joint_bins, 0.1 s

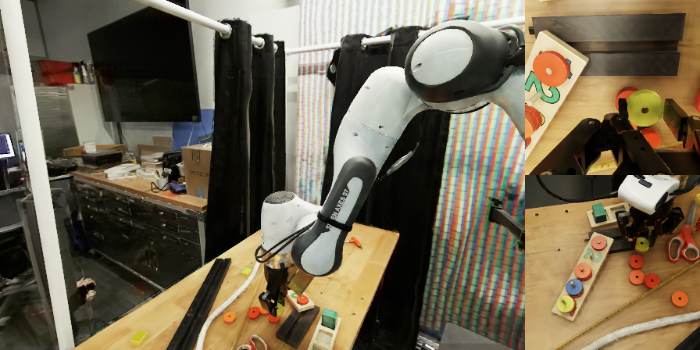R joints -15 32 17 -127 -39 160 26, 552 41 64, 10 -8 -99, -15 98 -9, 35. Camera 138 476 597, 70 -67 -24, -69 -72 -3

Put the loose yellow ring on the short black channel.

124 126 131 125 130 128 123 0
